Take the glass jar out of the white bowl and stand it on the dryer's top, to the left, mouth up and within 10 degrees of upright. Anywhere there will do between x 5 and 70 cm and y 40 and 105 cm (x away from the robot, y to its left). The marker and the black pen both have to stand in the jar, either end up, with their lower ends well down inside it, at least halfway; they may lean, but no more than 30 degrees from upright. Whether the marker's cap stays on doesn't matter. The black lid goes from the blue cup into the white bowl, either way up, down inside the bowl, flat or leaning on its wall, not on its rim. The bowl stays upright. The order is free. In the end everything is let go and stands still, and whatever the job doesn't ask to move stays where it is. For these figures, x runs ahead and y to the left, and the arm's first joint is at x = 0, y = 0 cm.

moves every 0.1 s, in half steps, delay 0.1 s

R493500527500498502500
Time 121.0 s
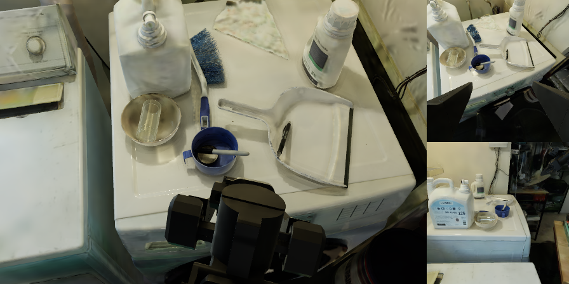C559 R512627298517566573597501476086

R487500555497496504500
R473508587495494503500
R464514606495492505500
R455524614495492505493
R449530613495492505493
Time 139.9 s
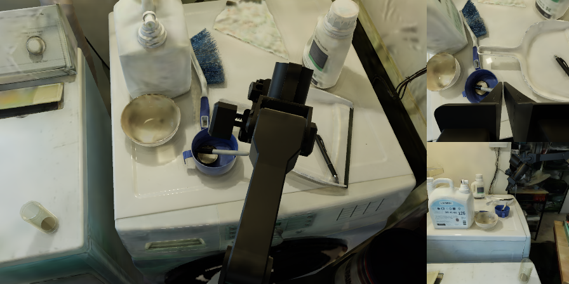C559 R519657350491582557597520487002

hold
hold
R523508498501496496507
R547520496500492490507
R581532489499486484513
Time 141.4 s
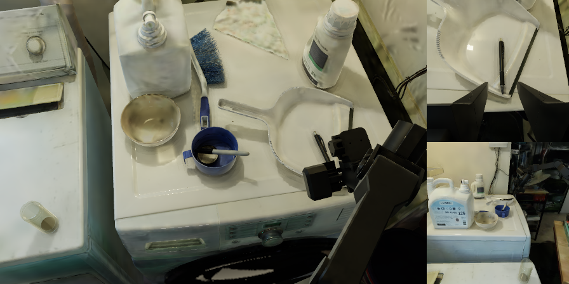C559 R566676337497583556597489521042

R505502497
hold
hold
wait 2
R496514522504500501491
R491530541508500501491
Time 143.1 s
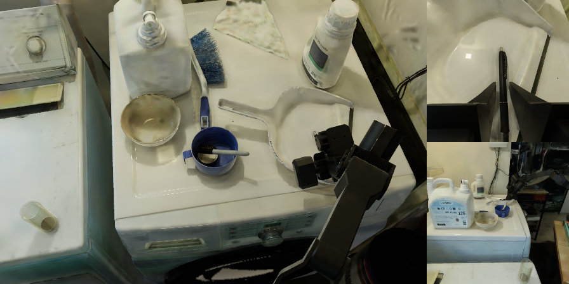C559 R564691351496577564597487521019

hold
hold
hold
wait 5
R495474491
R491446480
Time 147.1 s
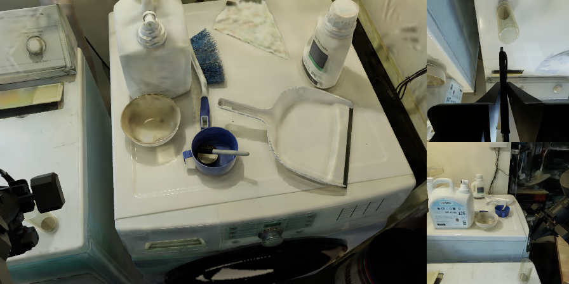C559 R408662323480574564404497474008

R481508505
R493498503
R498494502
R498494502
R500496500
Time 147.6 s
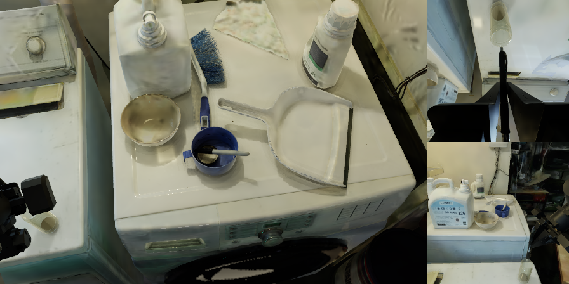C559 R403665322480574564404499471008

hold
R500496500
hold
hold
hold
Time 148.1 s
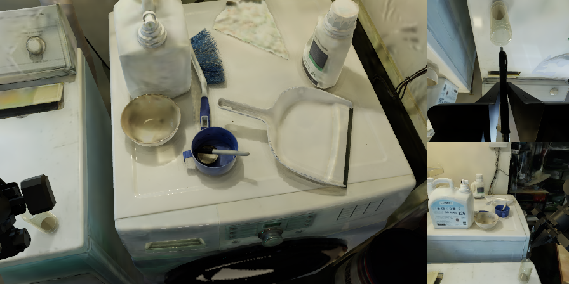C559 R403665322480574564404499471008

hold
R497512504492500497500
R497522508485500495500
R499534508483500495500
R499542504485500495500
R498548502488500496500
R498548500492500497500
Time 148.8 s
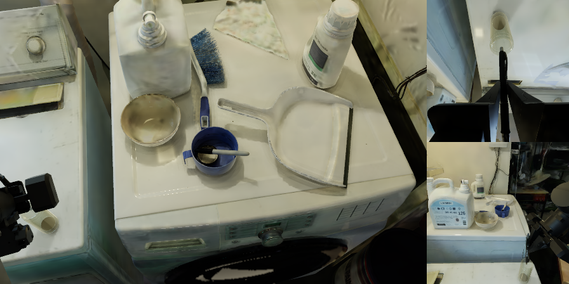C559 R403672324483581556404499471008

R500550500492500497500
R500550500492500497500
R500540500494500499500
R500532500494500499500
R500518500496500499524
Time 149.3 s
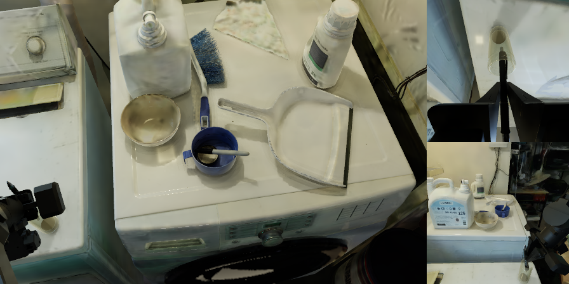C559 R403683323484585551404500471008

R500506500498500500524
R500502500500500500516
hold
hold
hold
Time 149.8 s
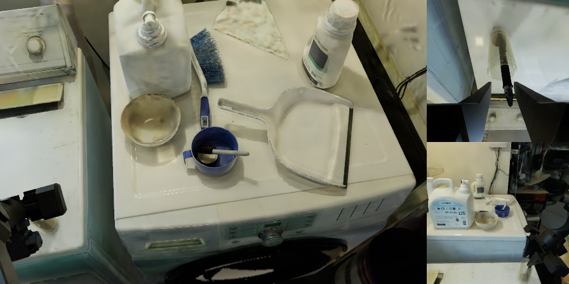C559 R403685323485585550404500471032

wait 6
R501472492500500500504
R503446484
R517414481498506502512
R530396479497510506510
R569426513489530516505
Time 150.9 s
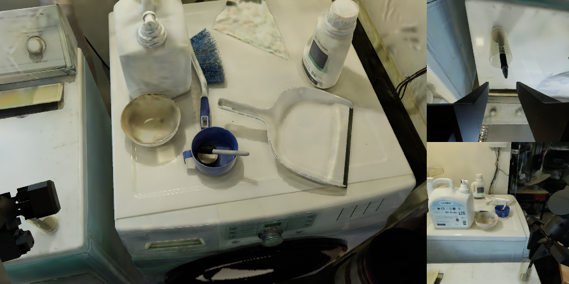C559 R405673320485586549404499473042

R599462549484546526500
R619494566479556531500
R619502564479558531500
R618504556480558533500
R621502551480560533500
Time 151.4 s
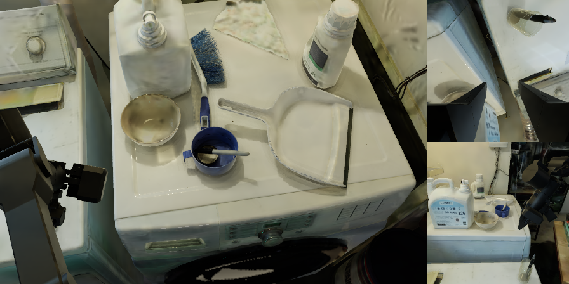C559 R431666332486589543404477517045

R627504543480560533500
R627500539482560534500
R629500531484560534500
R630498526484560534500
R631496518484560536500
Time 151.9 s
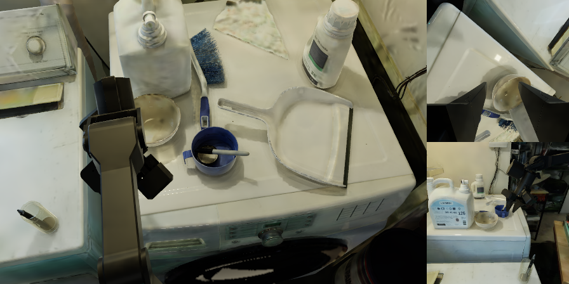C559 R463666342482591538437460567045

R630494511486560536500
R633494504486562536500
R632494500486562536500
R631496495488558535500
R629498495491552531500
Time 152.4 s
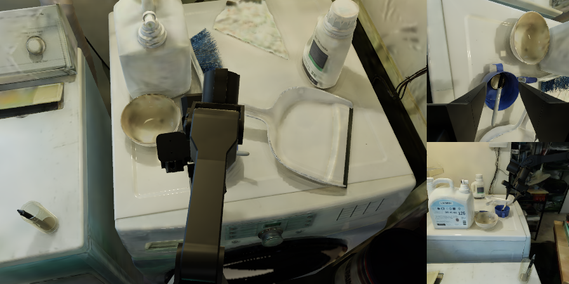C559 R495665342476589538494459591045

R611506500494534521500
R594512508498518512500
R563514510499506504500
R547514508
R521506506
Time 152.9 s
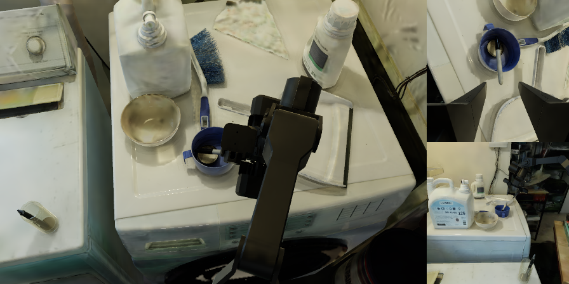C559 R519667343473587541520464591045

R508504501
hold
hold
hold
hold
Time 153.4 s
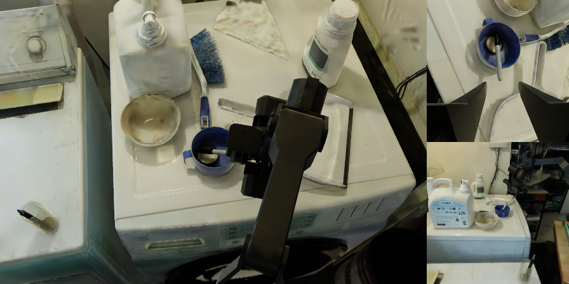C559 R520668343473587541520464591045

R497514508500500500493
R491528515500498500493
R489538518500496500493
R489540516
R493532515500498500494
R494526511
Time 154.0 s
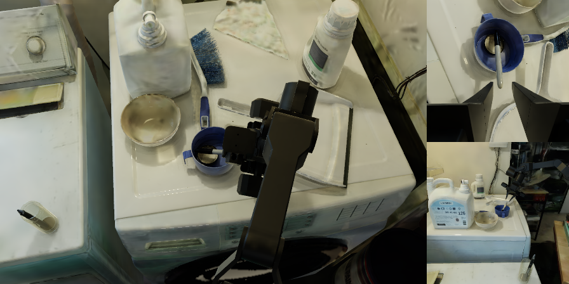C559 R518675347472587541518463591028

R494522509
R495520507
R495520507500498502500
R495520507
R497512506500498500476
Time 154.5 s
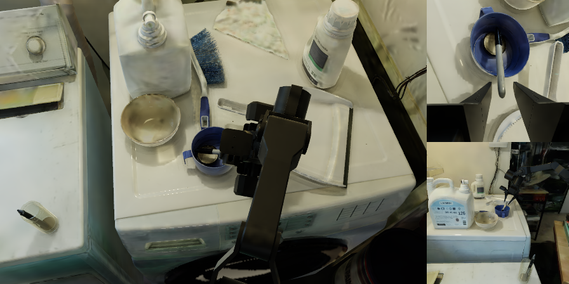C559 R517680349471587540518464591030

R498504502500500500476
R500500500500500500490
hold
hold
hold
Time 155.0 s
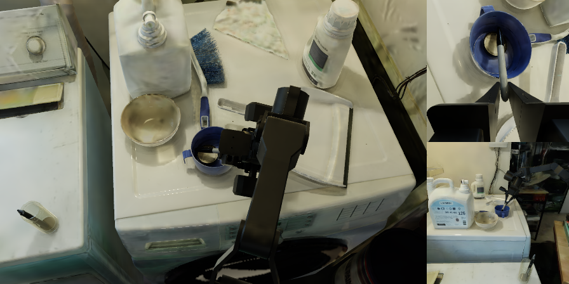C559 R517681349471587540518464591008

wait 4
R505472495502502498500
R510444491506502499500
R509412485509502495500
R503394480510500491500
R448418493514478478500
R401450510516456466500
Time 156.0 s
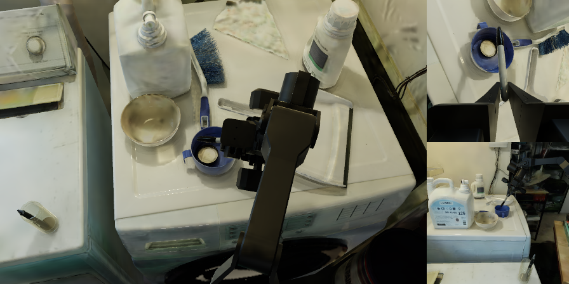C559 R517664347475586545515457589008

R368484517517444458500
R366490514517444458500
R367494506517444458500
R364492502519444459500
R366490492521444461500
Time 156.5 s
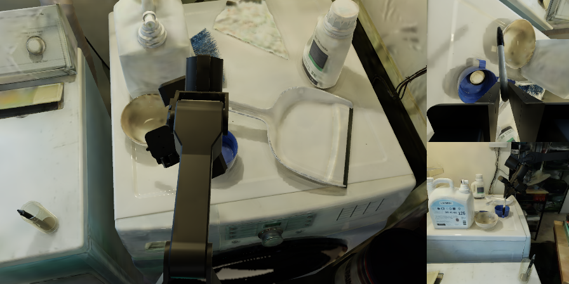C559 R485659350481586547458449575008

R367490486521446461500
R368486478521446461500
R369486472523448461500
R370484462522448463500
R373484457524450463500
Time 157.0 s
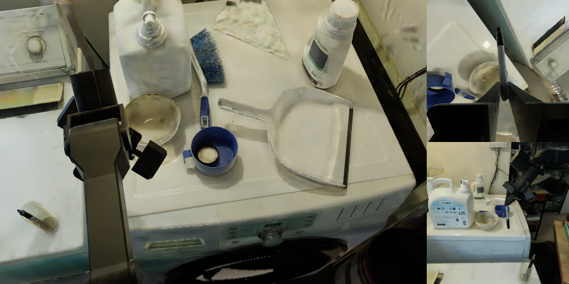C559 R452656346484582555415461534008

R377482449524450465500
R380482442526450466500
R385482434526454466500
R390482431528456468500
R402492443522464475500
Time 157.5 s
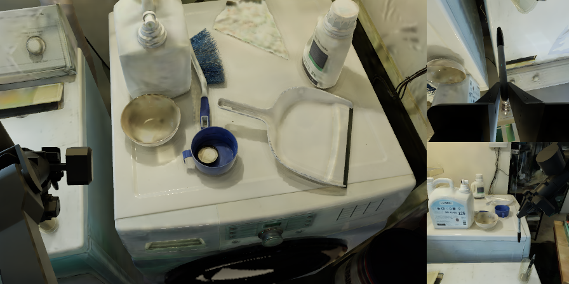C559 R420651332480574564402486486008

R414506457517474483500
R442518482508488491500
R460524495
R483514503
R494504501
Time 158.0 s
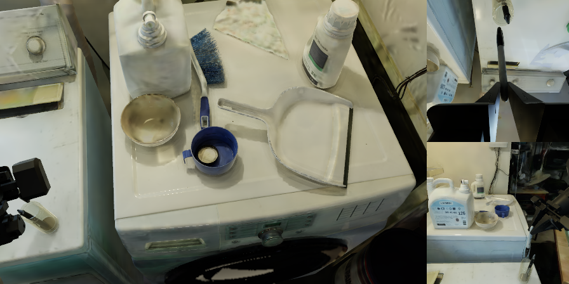C559 R404653325477571567405499469008

hold
hold
hold
R500514500496500497500
R500530500495500495500
R500540500493500495500
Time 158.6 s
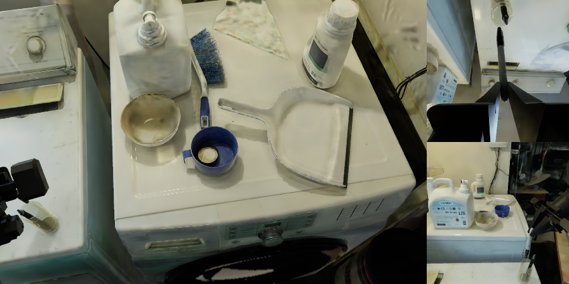C559 R403655325478571566405499469008

R500542498493500495500
R500540500
R498542500496500497500
R500544500
R502542500496500499500
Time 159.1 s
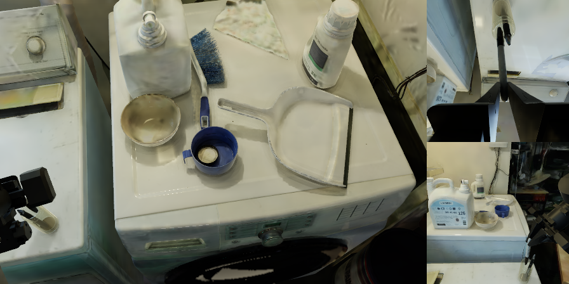C559 R403665325480575563405501469008

R502544500
R500542500496500497500
R500538500
R500534500
R500520498498500500514
